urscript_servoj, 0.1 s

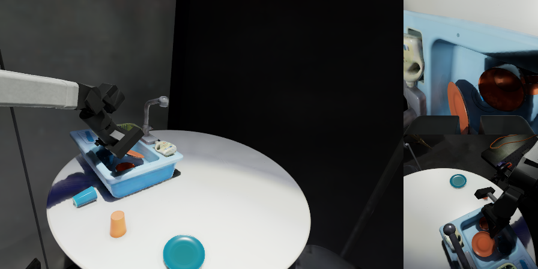R joints 13 134 121 -45 9 104, 579 151 112, 56 -3 -83, -83 5 -56, 0. Camera 193 -361 431, 82 44 -36, 52 -85 13
servoj([0.2323, 2.3324, 2.1205, -0.7829, 0.1649, 1.8179])
rq_move(253)

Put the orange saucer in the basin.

servoj([0.2373, 2.3491, 2.1183, -0.7783, 0.1571, 1.8258])
rq_move(255)
